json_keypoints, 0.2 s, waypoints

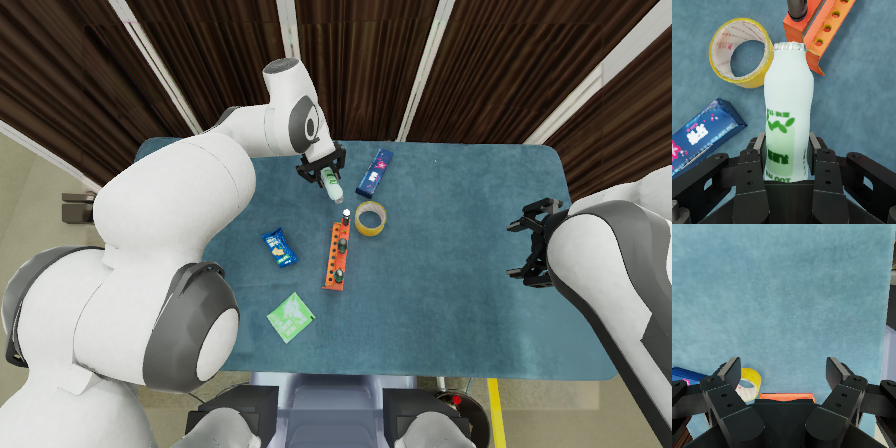R 394 -342 310, 7 15 -99, -99 15 -5, 76. L 639 11 120, -20 -25 -95, -43 89 -14, 34. Camera 242 -18 848, 34 1 -94, 2 -100 0
{"right": {"points": [385.0, -359.3, 428.3, 441.3, -348.9, 312.4, 346.4, -334.3, 307.5]}, "left": {"points": [662.6, 40.8, 233.9, 627.1, 34.7, 116.3, 650.2, -12.9, 124.0]}}

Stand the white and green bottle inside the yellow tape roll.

{"right": {"points": [401.3, -331.6, 432.5, 463.6, -318.1, 320.1, 370.5, -296.0, 312.2]}, "left": {"points": [667.6, 40.3, 258.6, 633.6, 7.0, 148.0, 644.1, -9.7, 151.6]}}
